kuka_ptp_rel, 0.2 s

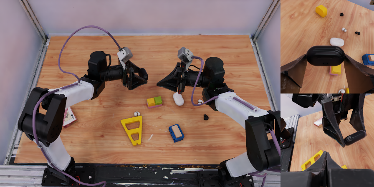R joints 17 86 46 36 -65 11, 304 -49 226, 14 99 -4, 96 -14 -24, 0. L joints -21 101 56 31 50 0, 378 22 170, 31 -94 -16, -92 -34 20, 68. Camera -160 -5 943, 50 3 -86, 2 -100 -3

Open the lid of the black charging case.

R: PTP_REL {A1 0.06, A2 0.92, A3 -0.56, A4 4.86, A5 -1.56, A6 0.41}
L: PTP_REL {A1 -0.54, A2 -2.33, A3 -6.22, A4 13.90, A5 4.99, A6 -6.34}
L: GRIP(27.3)
